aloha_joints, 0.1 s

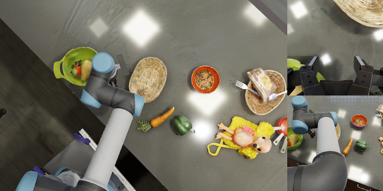R joints -156 -84 109 -115 -90 51, 402 326 114, 0 0 -100, -45 -90 0, 56. Camera 333 63 1367, 9 8 -99, 69 -72 0
[-2.721, -1.462, 1.901, -2.011, -1.573, 0.883, 0.66]

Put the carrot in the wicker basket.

[-2.975, -1.561, 2.033, -2.045, -1.572, 0.558, 0.66]
